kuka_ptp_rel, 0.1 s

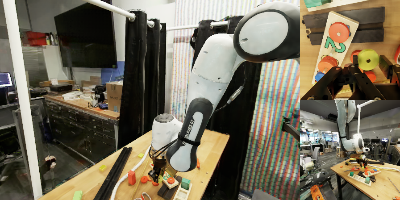R joints 15 27 -10 -135 -21 171 20, 537 47 72, 17 -12 -98, -11 98 -14, 35. Camera 136 468 606, 71 -65 -25, -68 -74 -1

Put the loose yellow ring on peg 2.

PTP_REL {A1 -4.05, A2 0.75, A3 2.74, A4 2.31, A5 3.56, A6 -3.68, A7 -4.96}
GRIP(0.1)
